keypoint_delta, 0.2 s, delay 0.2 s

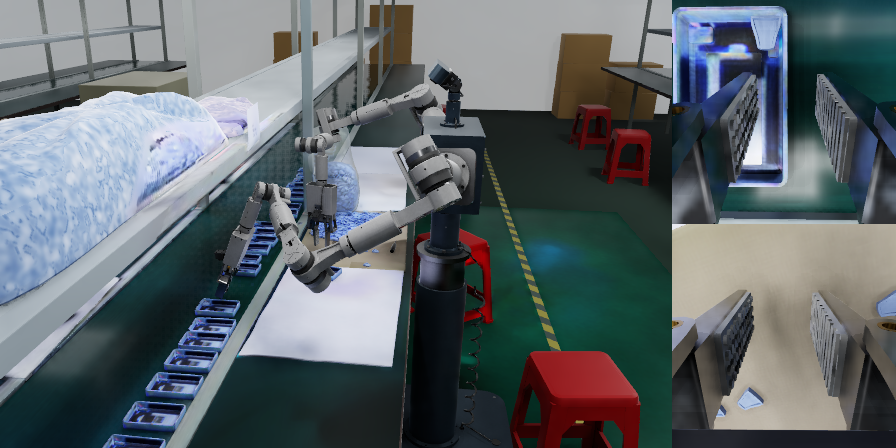R -47 770 1936, 0 100 -2, -90 0 44, 30. L -324 787 1609, -37 93 5, 14 1 99, 30. Camera 831, 0 34 94, 100 0 0

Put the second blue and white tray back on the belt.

R542493573505500504497499508 L500500500501500504499500495
